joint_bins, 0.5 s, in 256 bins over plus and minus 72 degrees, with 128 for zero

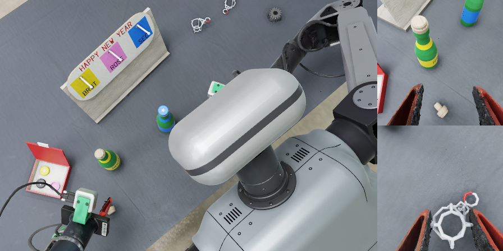R joints 1 132 -27 -62 -90 72, 248 -155 70, 31 24 -92, 49 -87 -6, 34. L joints -16 83 -26 29 31 -8, 254 268 190, 40 -58 -71, -82 -57 0, 46. Camera 90 121 1064, 18 -15 -97, -64 -76 0

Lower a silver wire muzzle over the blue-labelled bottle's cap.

159 150 86 208 129 107 0 128 128 128 128 128 128 138
